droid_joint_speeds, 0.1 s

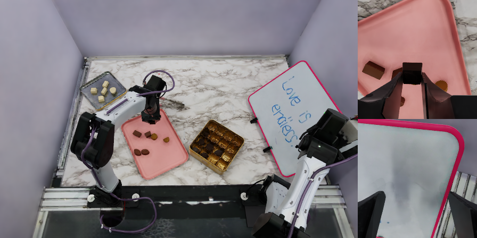R joints -35 40 47 -42 31 21, 138 -490 219, 28 -82 -50, -95 -32 0, 88. L joints -28 99 72 -45 -10 -30, 322 159 79, 35 3 -94, 7 -100 0, 25. Camera -176 45 953, 50 0 -87, -1 -100 0

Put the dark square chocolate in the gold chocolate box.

[0.00, 0.00, 0.00, 0.00, 0.00, 0.00, 0.00, -0.82, 0.08, 0.20, -0.17, -0.05, -0.16, 0.85]
